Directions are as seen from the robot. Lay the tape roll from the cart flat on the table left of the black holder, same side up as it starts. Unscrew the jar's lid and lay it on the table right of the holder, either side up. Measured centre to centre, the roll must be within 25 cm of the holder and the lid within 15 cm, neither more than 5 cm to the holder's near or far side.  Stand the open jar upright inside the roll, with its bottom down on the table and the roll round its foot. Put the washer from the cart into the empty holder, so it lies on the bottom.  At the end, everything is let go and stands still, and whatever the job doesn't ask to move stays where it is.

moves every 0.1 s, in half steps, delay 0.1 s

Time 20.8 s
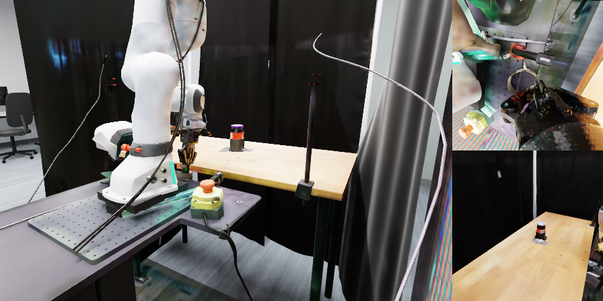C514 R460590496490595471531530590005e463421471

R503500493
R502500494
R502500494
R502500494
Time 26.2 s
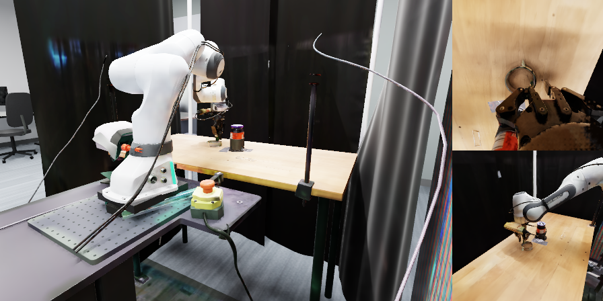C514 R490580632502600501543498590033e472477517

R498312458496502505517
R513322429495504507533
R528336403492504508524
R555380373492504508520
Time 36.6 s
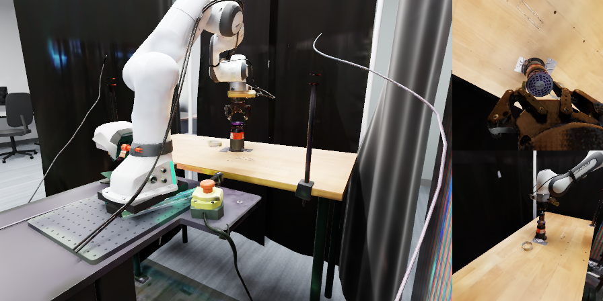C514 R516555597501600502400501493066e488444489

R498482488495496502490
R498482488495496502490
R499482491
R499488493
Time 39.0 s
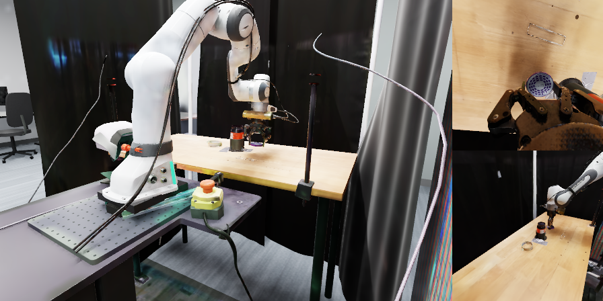C514 R540581574495600499406496533066e498451485

R518542519502502490490
R518532519502502490490
R518528519502502490490
R516528518502502490490
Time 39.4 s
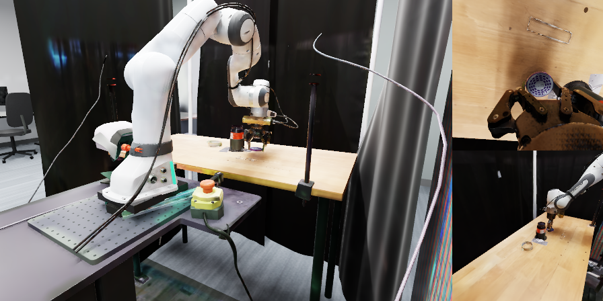C514 R540586574496600499406496532066e499454487

R515530515502502490490
R515532515502502490490
R513528514502502490490
R513524514502502490490
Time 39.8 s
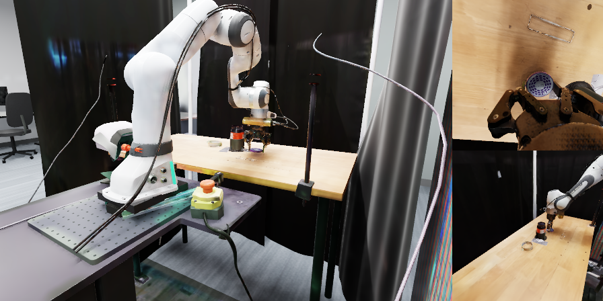C514 R540588574496600499405496532066e499455488

R513520516501502492490
R513518514501502492490
R513518514501502492490
R513518514501502492490
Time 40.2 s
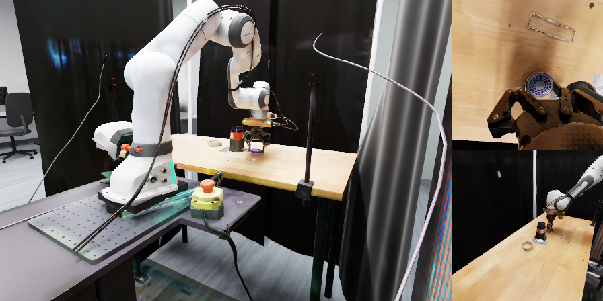C514 R540588575496600500406496533066e500455488

R510516513501502492490
R507512509
R504506506
R500500500
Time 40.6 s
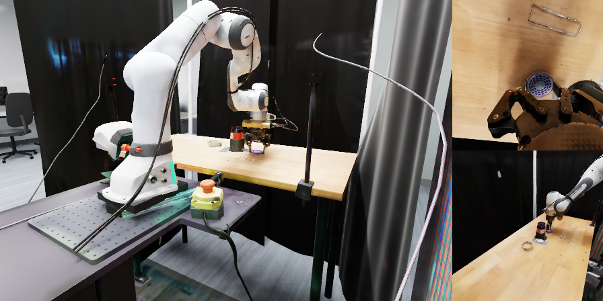C514 R541590576499600500406499533066e499457489

R500500500
hold
hold
R499500497499500502518
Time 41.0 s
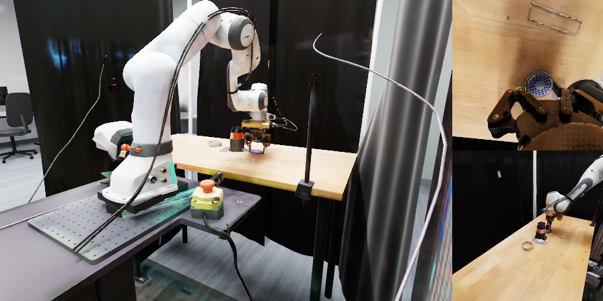C514 R541590577500600500406500533066e499457490

R499498497499500502518
R499498497499500502518
R499496497499500502512
R499470497
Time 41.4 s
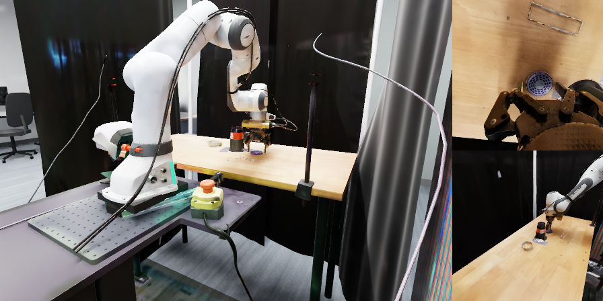C514 R541590577500600500406500533082e499457490

R499446497
R496396498
R489354495
R478318495498502506500
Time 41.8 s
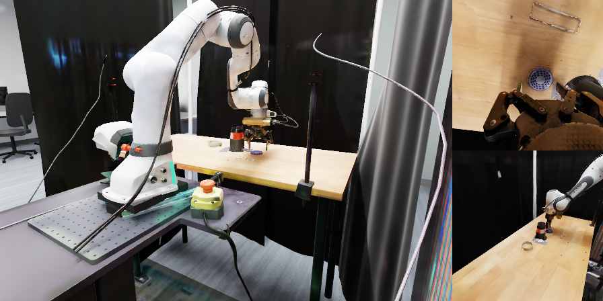C514 R543585578502600501406501534084e498454489

R469300491498502506500
R440312507497502507500
R414332522495502507500
R379384548494502508500
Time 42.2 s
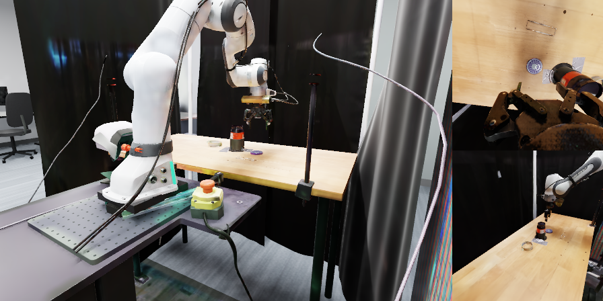C514 R541558582503600502407502536084e491443485

R359428570495502507500
R367484571497504507500
R384522561496504509500
R429558533496504509500
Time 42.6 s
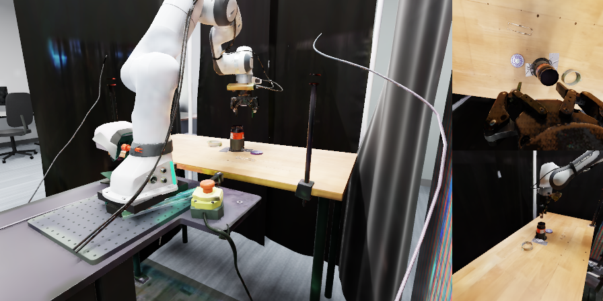C514 R523547594503600502407502537084e483439487

R468580513497502507500
R497586501498502506500
R507584499
R505572498
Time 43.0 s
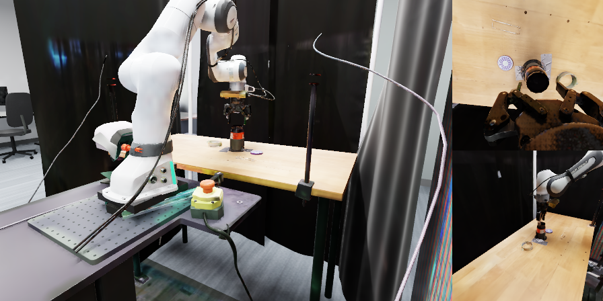C514 R516558596499600500407500538084e483443492

R500560500
R496542500
R494528498
R496512498
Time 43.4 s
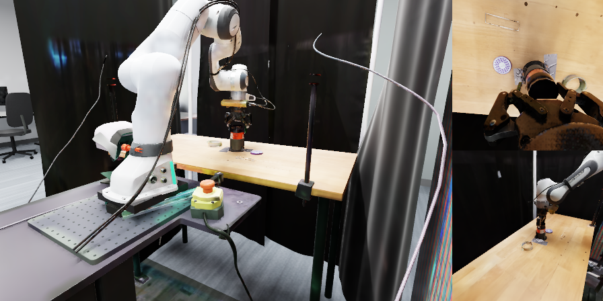C514 R516568596499600500408499538084e486448494

R497504497
R499498497
R499498497
R500498496
R500498496
R498498495
R498498495
R498498495
R498498495
R498498495
R498496495
R500496496
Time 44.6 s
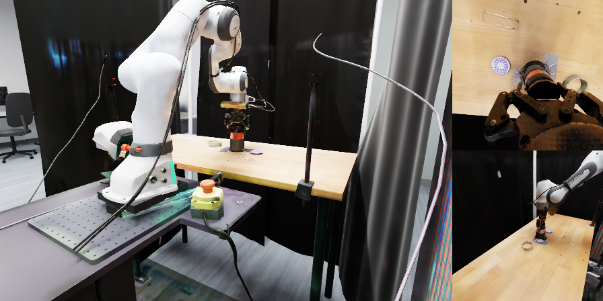C514 R516569596499600500408499538084e486448495

R500494496
R499496497
R499496497
hold
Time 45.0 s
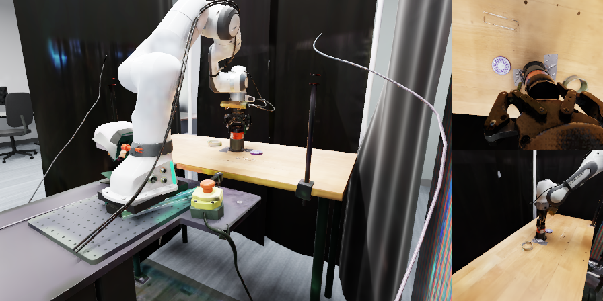C514 R516569595499600500408499538084e486448495

hold
hold
hold
hold
R499500502500500500460
